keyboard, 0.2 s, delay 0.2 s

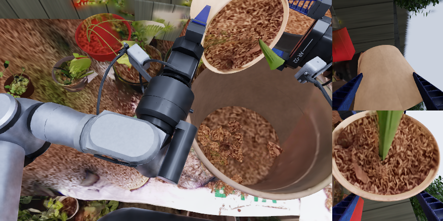R 220 369 399, -88 -4 48, 13 -98 15, 103. L 72 353 367, 34 -6 94, 7 -99 -8, 103. Camera 812, 0 90 45, 100 0 0

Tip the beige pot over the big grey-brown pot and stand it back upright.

R> a11 f2 w2 k4 q1 l1 L> a10 f3 w2 k4 l1
